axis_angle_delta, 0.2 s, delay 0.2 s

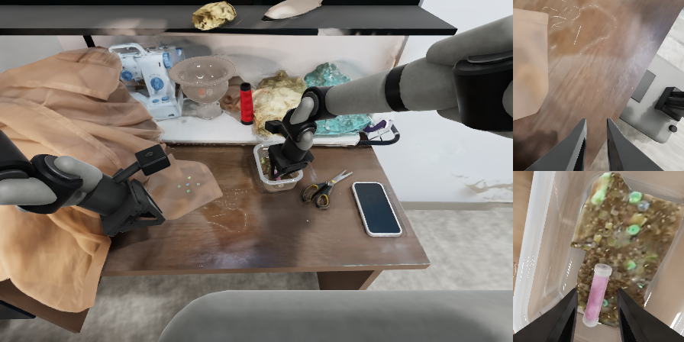R 529 -8 33, 12 27 -95, 47 -86 -19, 33. L 328 239 130, 21 -46 -86, -84 -54 8, 17. Base. Camera 62 58 527, 69 -1 -72, 0 -100 1

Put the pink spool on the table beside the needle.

right position: 0.0 0.1 -0.2; rotation: 0.68 0.66 0.32 0.1
left position: 0.0 0.0 0.0; gripper: 1.7
base: 0.0 0.0 0.0
